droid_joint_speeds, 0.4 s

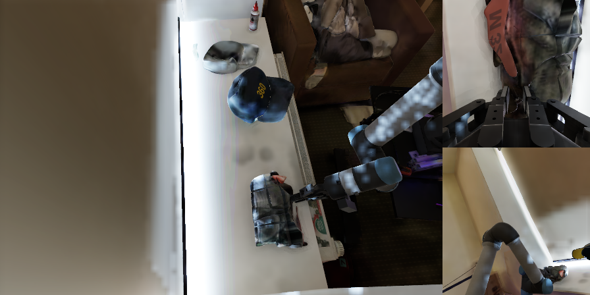R joints -163 -47 125 -218 -95 -86, 566 293 60, 76 15 -64, 63 12 77, 19. Camera 800 591 975, 3 -45 -89, -100 -8 0

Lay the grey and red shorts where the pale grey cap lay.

[0.00, 0.07, -0.01, -0.07, 0.00, 0.00, 0.36]
